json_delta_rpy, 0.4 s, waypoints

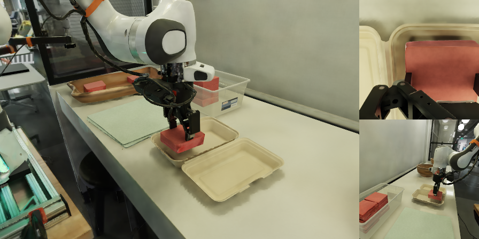R 404 -244 60, -2 -2 -100, 15 99 -2, 78. Camera 25 -689 409, 58 68 -45, 75 -66 -5

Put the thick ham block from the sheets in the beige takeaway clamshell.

{"arm": {"position": {"x": 11.0, "y": 4.2, "z": -23.6}, "rotation": {"roll": 1.0, "pitch": -1.2, "yaw": -0.6}, "grip": 0.42}}
